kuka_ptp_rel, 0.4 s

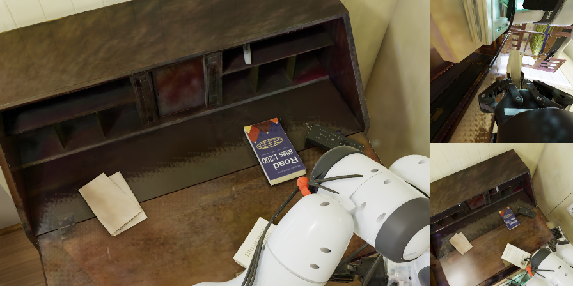R joints -61 44 -23 -118 39 76 -99, 156 -254 37, 41 89 -20, -5 24 97, 25. Camera -158 84 1198, 53 -17 -83, -32 -95 -1

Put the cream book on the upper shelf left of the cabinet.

PTP_REL {A1 -0.60, A2 -0.17, A3 0.55, A4 -0.08, A5 -0.37, A6 0.25, A7 0.26}
GRIP(0.2)
